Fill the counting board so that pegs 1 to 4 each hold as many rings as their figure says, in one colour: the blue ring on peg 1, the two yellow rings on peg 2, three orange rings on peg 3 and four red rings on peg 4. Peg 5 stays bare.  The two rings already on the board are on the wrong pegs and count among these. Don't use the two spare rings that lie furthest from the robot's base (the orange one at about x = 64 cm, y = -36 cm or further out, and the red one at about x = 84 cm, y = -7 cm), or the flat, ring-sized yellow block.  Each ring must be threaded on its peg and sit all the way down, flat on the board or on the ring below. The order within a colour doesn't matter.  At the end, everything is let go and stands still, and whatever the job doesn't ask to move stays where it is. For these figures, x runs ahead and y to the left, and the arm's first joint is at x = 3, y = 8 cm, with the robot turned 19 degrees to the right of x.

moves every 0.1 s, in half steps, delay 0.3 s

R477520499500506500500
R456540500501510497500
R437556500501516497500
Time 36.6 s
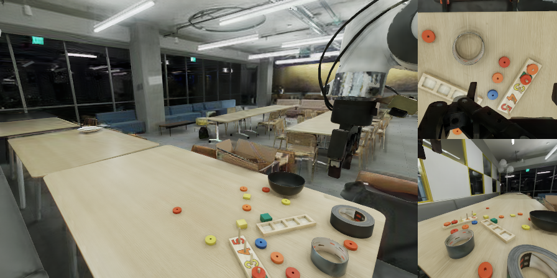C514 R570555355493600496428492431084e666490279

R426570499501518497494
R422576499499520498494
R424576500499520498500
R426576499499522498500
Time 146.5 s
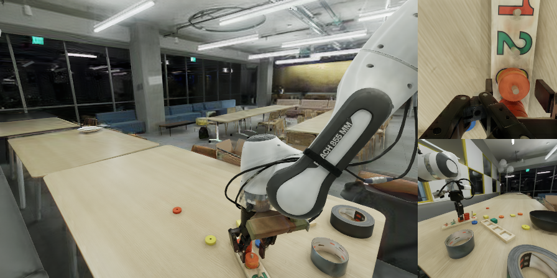C514 R525621365499600500403499474052e605478326

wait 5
R500478500
R500456500
R504432532
R513414565
R519424589499500496526
R520442599497500497526
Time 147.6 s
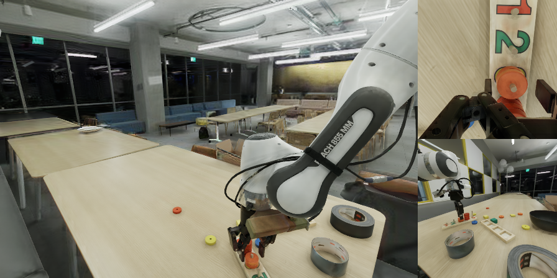C514 R525620365498600500403498474053e606478326

R518464593496500495523
R515482590496500495514
R511492589496500493505
R509500590494500494500
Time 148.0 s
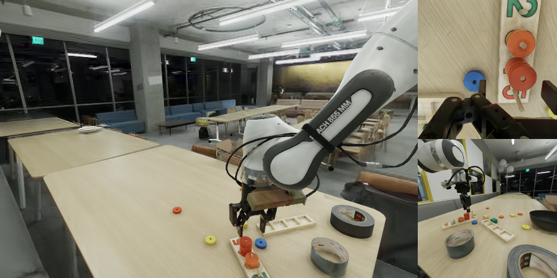C514 R527609378497600502404498474069e611477325

R506508593494500494500
R505512597494500494500
R504514596494500494500
R504518596494500494500
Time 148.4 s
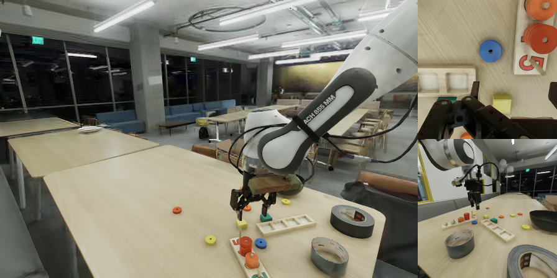C514 R530607391497600502404498474078e610477328

R504520596494500496500
R504520594494500496500
R504524596494500496500
R504526596494500494500
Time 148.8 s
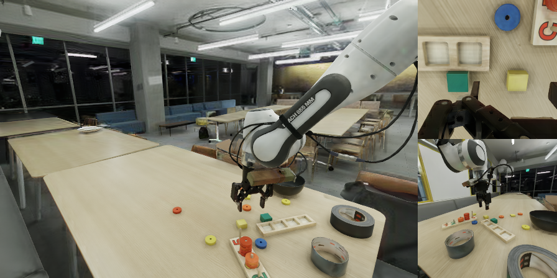C514 R532609405498600502404498474078e606480334

R504528594494500494500
R501534592494500496500
R500538584494500496500
R499538574494498496500
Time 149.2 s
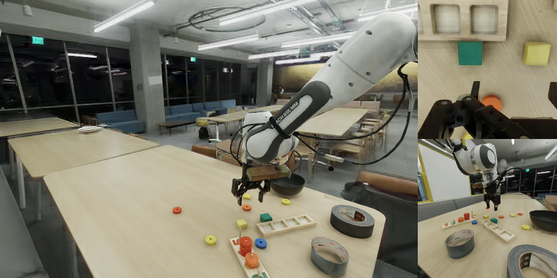C514 R534612419498600502404498474078e602484341

R497534562496498495500
R496524544496500495500
R494524525494500496500
R492524513494500496500
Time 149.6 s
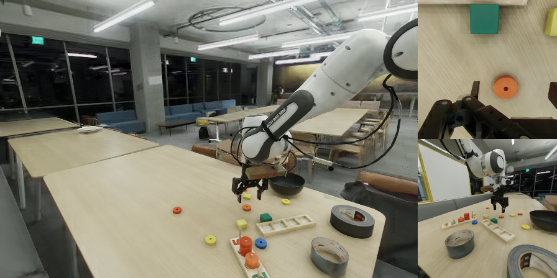C514 R535618430498600502404499474078e598489348

R494524508
R496522506
R494520506
R494520506
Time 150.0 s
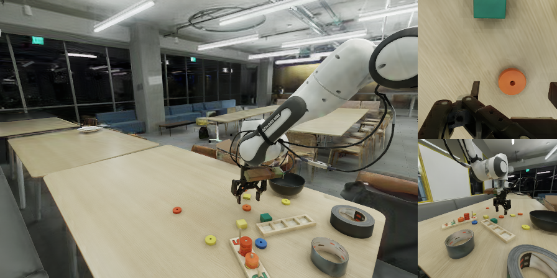C514 R535621434499600502404499473078e596492352

R492520509
R492520509
R490514509
R491508511
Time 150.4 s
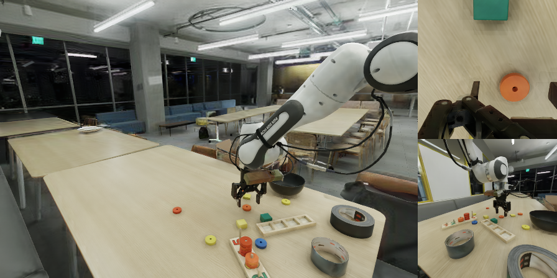C514 R536624434500600500404500473078e595494353

R489504512
R489502512
R491502511
R491502511
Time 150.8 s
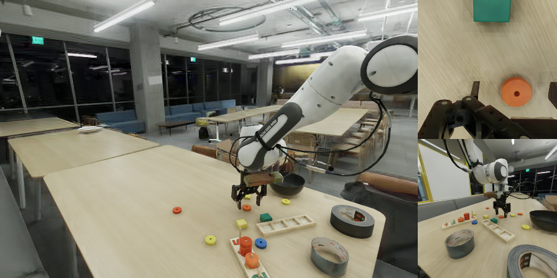C514 R536627433501600499404501473078e594495354

R492502509
R496502506
R499502503
hold
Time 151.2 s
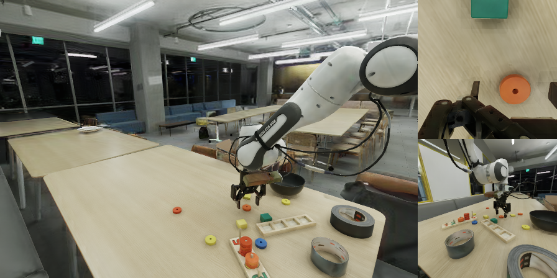C514 R535626434500600500404500473078e594495354

hold
R501498496
R501498496
R501498496
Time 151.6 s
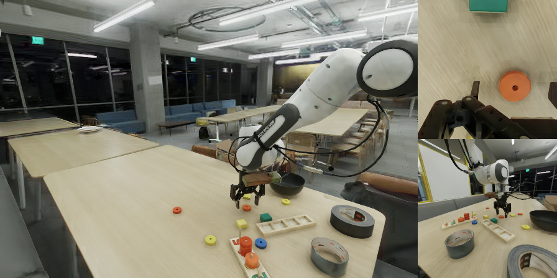C514 R535627435500600500404500474078e593496355

R501498497
R503498497
R503498497
R503498497
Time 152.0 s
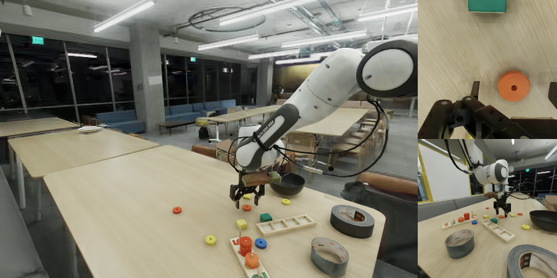C514 R534627435500600500404500473078e593496355

R503498497
hold
hold
hold
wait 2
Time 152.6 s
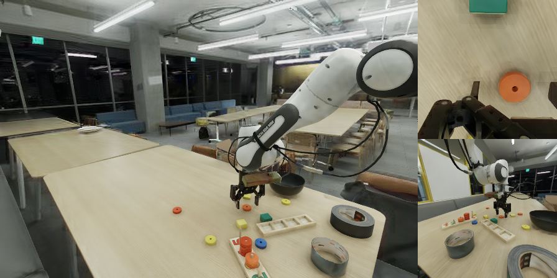C514 R535627435501600500404500473078e593496355

hold
R500496500501500502460
R500498500501500502460
R500498500500500500460
R502500499500500500460
R502500499500500500460
R502500499500500500460
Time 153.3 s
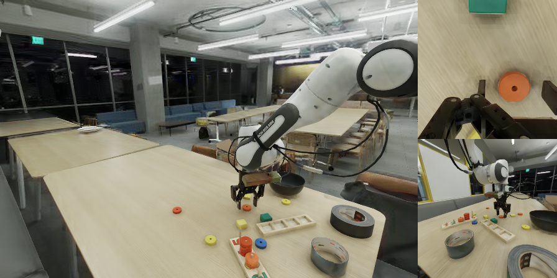C514 R535627435500600500404500474061e593496355

R502500499500500500463
R502500499500500500465
R501500497500500500465
R501500497500500500465
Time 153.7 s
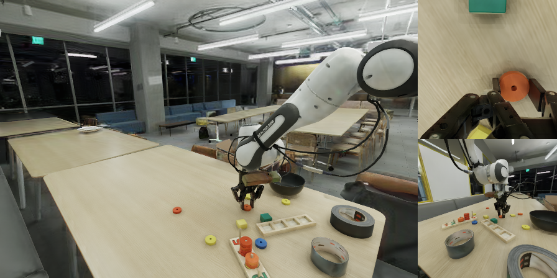C514 R535627435500600500404500474036e593496355

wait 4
R502482499
R502464499
R497438465
R493418433
R488408399
R487406378
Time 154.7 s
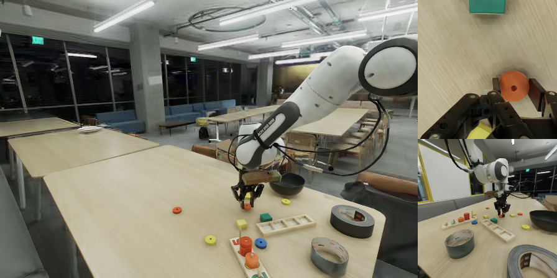C514 R535625435500600499404500474036e593495354

R489412367
R493418365
R498432379505504496490
R500444392505504496490
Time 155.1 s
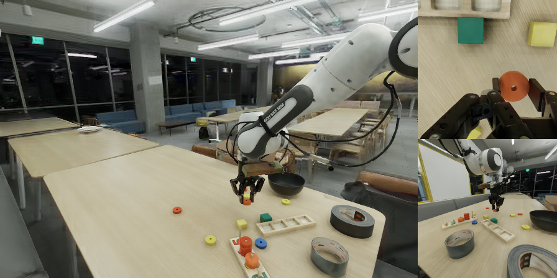C514 R531612422499600498404498472036e599487344

R503452406505504496490
R500462411505504496490
R498466412505504496490
R494468413506504498490
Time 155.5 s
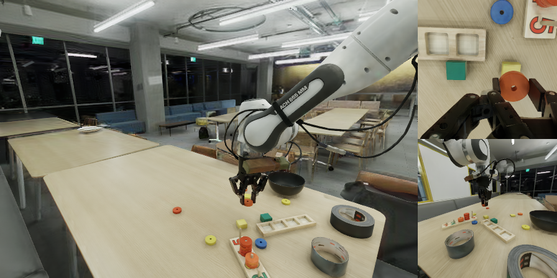C514 R529601404499600498404498472036e607480333

R493476410506504498490
R493484408506504498490
R493490410506504498490
R494510413506504498490
